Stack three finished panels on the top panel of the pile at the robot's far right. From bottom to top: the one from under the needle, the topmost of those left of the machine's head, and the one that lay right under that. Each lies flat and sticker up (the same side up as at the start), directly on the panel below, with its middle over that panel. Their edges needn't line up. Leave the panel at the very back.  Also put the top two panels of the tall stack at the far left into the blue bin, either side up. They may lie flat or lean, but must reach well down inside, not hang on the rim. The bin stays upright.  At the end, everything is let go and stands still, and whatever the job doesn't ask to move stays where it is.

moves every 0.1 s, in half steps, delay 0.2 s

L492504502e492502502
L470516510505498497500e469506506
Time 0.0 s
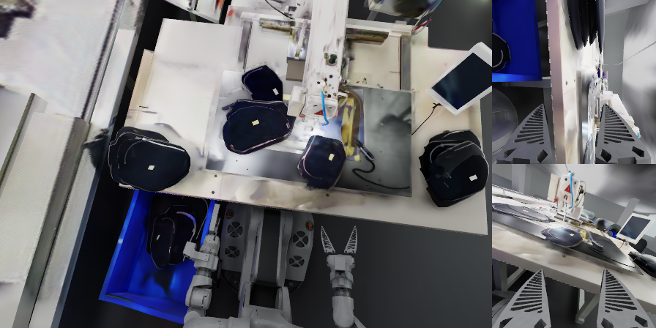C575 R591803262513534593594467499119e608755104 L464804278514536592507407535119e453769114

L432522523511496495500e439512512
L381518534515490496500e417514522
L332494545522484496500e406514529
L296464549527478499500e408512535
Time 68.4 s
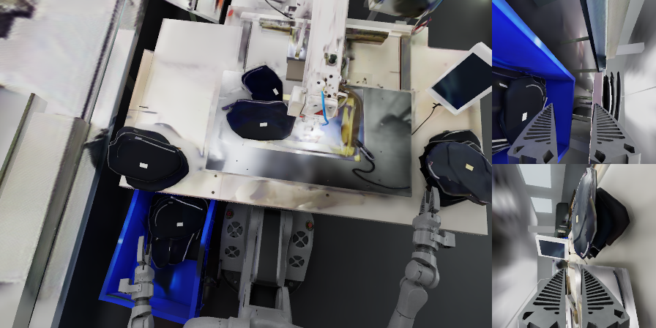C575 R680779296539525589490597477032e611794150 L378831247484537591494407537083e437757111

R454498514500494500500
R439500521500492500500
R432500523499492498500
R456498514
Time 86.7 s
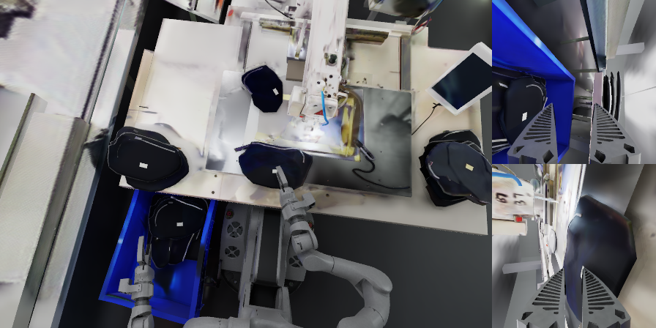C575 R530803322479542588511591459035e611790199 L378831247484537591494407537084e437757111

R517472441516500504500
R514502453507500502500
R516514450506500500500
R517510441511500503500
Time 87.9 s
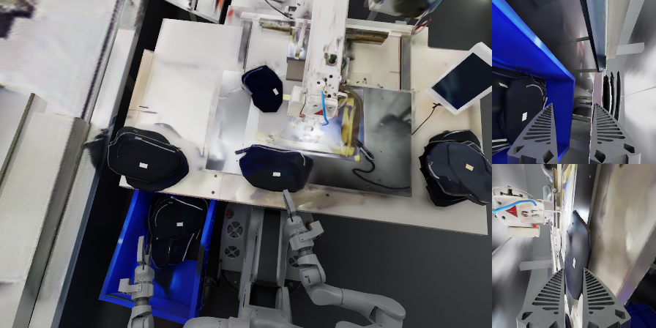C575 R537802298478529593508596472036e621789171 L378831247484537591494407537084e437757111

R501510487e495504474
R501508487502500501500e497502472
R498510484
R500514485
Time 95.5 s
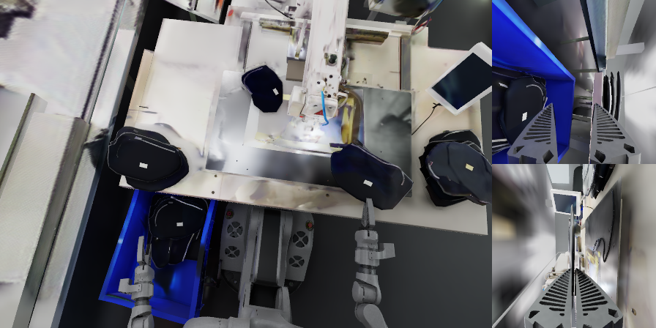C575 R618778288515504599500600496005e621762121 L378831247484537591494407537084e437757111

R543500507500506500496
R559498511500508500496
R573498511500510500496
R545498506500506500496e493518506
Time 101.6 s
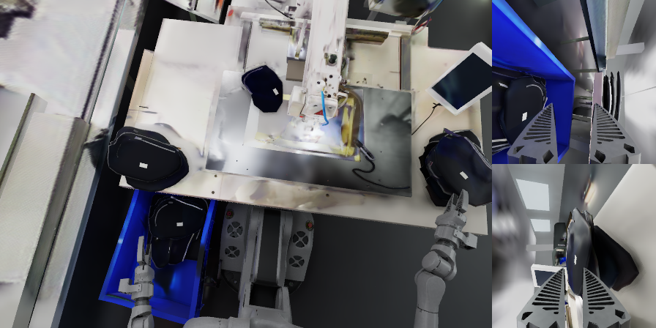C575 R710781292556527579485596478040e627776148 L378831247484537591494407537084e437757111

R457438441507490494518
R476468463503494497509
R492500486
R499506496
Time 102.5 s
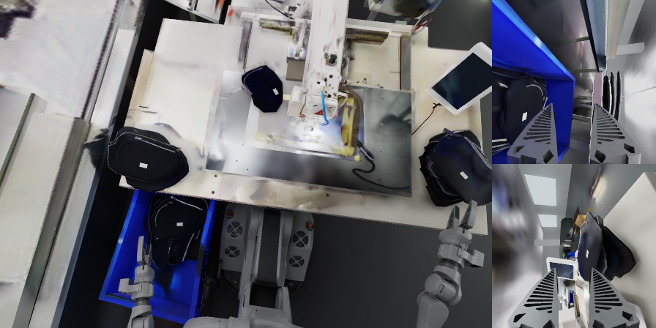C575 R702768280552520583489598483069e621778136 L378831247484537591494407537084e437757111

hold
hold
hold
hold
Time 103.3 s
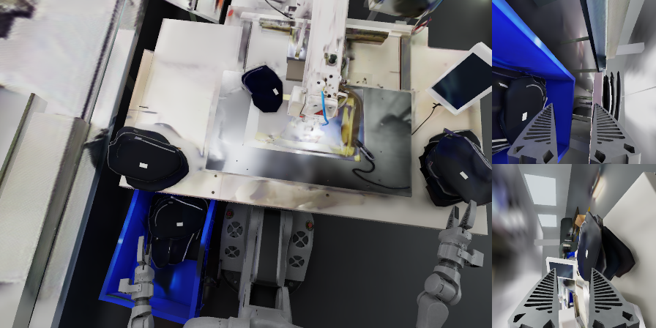C575 R702768280552520583490598483069e621778136 L378831247484537591494407537084e437757111

hold
hold
hold
hold
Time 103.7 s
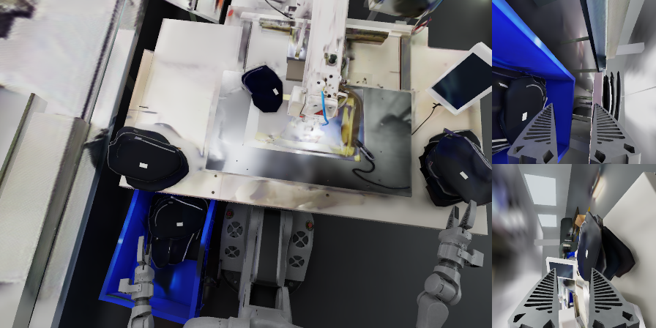C575 R702768280552520583490598483069e621778136 L378831247484537591494407537084e437757111

done
